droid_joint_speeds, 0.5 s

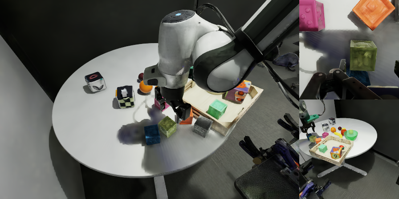R joints 1 32 34 -121 -32 147 -47, 466 338 99, 1 2 -100, -97 -26 -1, 80. Camera 163 535 554, 65 -26 -71, -44 -90 -8

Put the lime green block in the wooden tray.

[0.07, 0.08, -0.04, 0.07, -0.04, 0.00, 0.04, 0.09]
